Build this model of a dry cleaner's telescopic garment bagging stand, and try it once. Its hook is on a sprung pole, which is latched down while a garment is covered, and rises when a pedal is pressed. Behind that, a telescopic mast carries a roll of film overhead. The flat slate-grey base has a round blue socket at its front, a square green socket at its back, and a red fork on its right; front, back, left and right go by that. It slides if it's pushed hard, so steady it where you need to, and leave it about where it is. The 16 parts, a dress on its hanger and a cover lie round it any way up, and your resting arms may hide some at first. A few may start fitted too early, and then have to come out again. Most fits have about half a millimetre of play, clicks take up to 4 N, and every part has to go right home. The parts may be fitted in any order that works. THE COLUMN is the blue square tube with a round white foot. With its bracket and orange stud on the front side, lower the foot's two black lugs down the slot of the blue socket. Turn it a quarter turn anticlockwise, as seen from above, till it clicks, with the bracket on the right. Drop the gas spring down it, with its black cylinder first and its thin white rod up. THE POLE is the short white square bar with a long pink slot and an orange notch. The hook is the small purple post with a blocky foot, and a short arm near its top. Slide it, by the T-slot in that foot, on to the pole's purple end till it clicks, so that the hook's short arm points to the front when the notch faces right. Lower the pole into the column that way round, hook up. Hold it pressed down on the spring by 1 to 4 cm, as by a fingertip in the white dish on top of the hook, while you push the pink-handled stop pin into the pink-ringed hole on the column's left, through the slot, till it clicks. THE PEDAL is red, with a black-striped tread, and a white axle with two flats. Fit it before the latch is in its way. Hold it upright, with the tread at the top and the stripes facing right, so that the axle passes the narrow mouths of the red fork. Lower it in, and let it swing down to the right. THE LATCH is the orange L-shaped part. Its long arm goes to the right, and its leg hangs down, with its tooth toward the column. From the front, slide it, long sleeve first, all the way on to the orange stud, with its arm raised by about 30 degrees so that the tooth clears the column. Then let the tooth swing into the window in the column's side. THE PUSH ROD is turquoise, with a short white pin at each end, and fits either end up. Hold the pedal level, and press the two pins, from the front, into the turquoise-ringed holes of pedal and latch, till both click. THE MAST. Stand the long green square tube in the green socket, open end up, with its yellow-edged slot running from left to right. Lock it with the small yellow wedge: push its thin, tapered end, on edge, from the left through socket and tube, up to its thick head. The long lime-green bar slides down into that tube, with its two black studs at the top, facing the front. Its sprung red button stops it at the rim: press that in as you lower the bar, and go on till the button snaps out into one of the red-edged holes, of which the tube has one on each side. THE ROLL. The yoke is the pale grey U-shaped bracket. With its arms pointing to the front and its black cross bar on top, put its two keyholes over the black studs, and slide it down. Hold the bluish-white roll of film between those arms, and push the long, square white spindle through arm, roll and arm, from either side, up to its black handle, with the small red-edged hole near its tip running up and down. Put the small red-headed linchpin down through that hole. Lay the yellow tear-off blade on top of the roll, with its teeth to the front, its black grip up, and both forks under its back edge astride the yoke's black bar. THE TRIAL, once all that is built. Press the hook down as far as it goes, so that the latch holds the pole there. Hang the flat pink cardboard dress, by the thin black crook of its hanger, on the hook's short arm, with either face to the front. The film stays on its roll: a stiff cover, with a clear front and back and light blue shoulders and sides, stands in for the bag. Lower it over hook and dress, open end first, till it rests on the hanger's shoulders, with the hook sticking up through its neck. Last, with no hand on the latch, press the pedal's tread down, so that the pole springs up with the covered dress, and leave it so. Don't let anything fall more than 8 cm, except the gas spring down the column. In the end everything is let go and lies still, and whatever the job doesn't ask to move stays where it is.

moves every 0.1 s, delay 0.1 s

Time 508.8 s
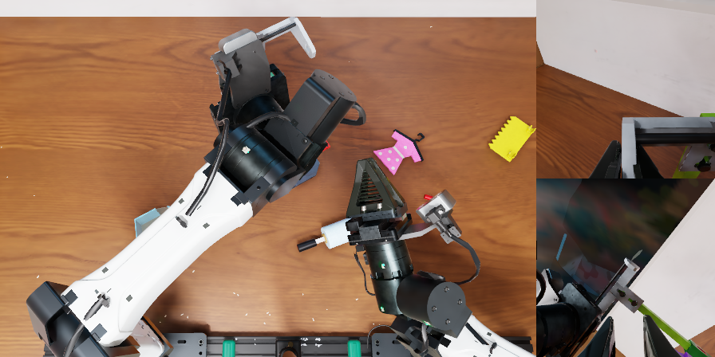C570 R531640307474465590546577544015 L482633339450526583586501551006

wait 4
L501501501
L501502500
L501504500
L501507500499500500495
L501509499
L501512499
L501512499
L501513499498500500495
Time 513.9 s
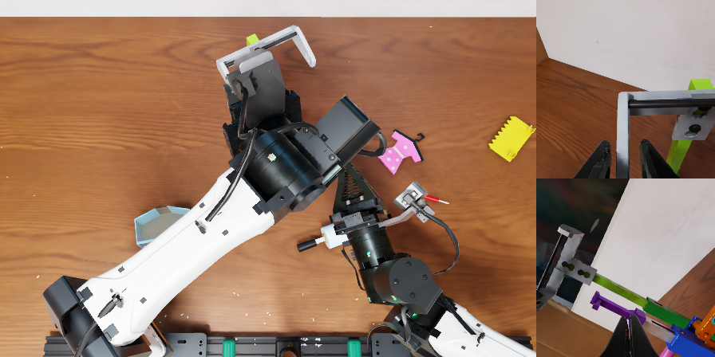C570 R527660313471492595543588521000 L486634332450529582586504551017

R493522514486497509500 L505496493503499498500
R492523514486497510500 L504497496
R491525516485497510500 L502498499
R492524514486497508500 L501499499
R491525514486497509500 L501499499
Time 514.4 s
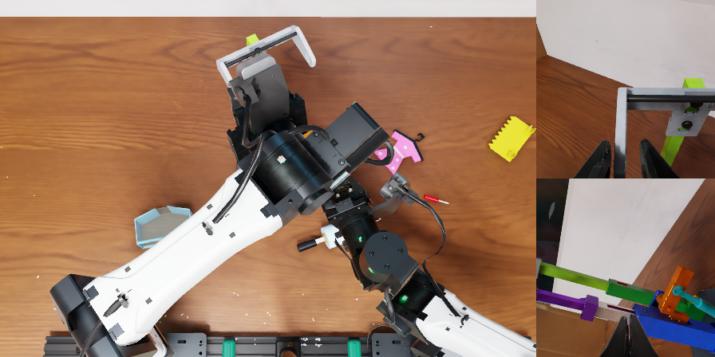C570 R524675318468512594539592501000 L488633330450528582585500552017

R490527516485497509500
R491525514486497508500
R491527514485497508500
R490528515484497508500
R491523513487498507500
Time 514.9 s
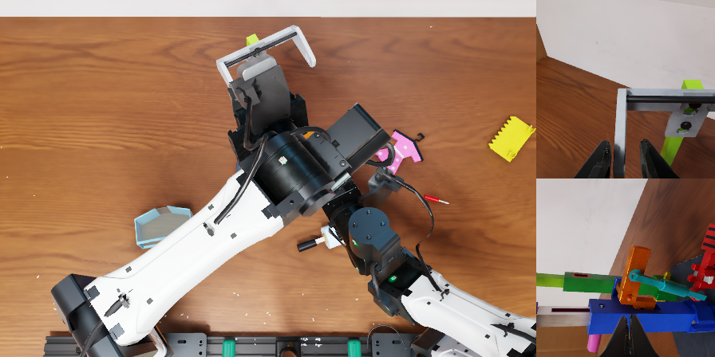C570 R521689323464532588533592480000 L488633330450527582585500552017

R491521512488498507500
R493518512489498507500
R494518512490498505500
R495516510491498505500
R495513509492499504500
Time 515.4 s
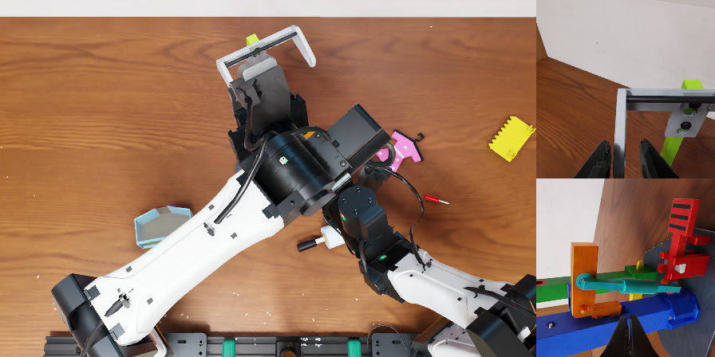C570 R518698326459543580529590467000 L488633330450527582585500552017

R496511508493500503500
R497508508495500503500
R499507508496500503500
R500505507497501502500
R500505507497501502500
